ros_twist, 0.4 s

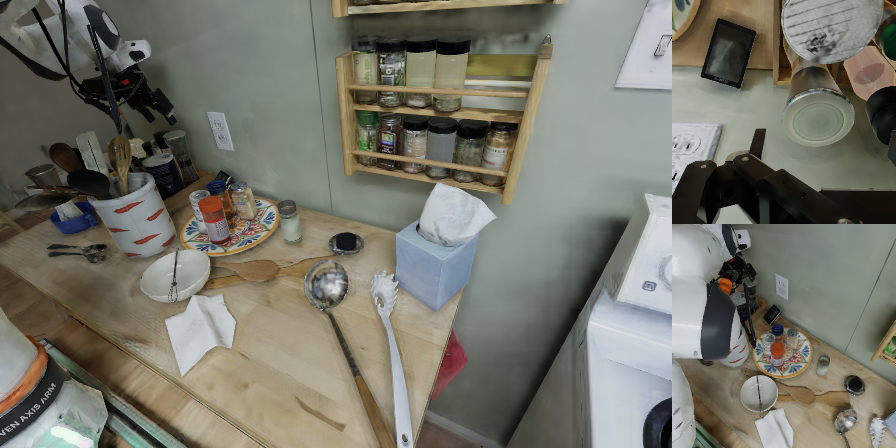R 603 378 240, 32 0 -95, -3 100 -1, 88. Camera 32 -528 525, 68 43 -59, 48 -87 -8

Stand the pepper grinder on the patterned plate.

twist: {linear: {x: 0.024, y: -0.004, z: -0.060}, angular: {x: 0.01, y: 0.00, z: 0.00}}
gripper: {position: 0.088}
